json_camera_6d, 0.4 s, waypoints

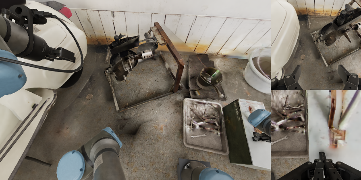R 683 281 651, 6 50 87, 97 16 -16, 1. L -287 -123 460, 8 1 100, 99 7 -8, 88. Camera 939, -5 -50 -87
{"right": {"position": [0.683, 0.281, 0.651], "rotation": [0.221, -0.853, 0.473, 0.974, 0.165, -0.158], "gripper": 0.001}, "left": {"position": [-0.287, -0.123, 0.460], "rotation": [0.075, -0.997, -0.001, 0.994, 0.075, -0.085], "gripper": 0.088}}

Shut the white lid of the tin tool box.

{"right": {"position": [0.683, 0.282, 0.653], "rotation": [0.221, -0.853, 0.473, 0.974, 0.166, -0.156], "gripper": 0.000}, "left": {"position": [-0.287, -0.123, 0.460], "rotation": [0.075, -0.997, -0.001, 0.994, 0.075, -0.085], "gripper": 0.088}}
